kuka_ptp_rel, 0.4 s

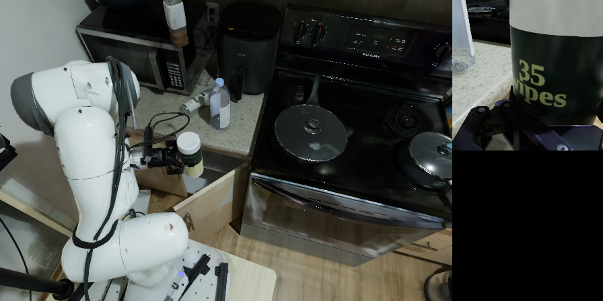R joints 32 34 11 -137 -77 91 -7, 408 53 40, 47 -87 -16, -88 -47 1, 78. Camera -63 -241 892, 52 17 -83, 32 -95 0

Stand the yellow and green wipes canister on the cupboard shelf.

PTP_REL {A1 -0.03, A2 9.24, A3 -1.97, A4 5.03, A5 -1.86, A6 1.98, A7 4.92}
GRIP(38.0)
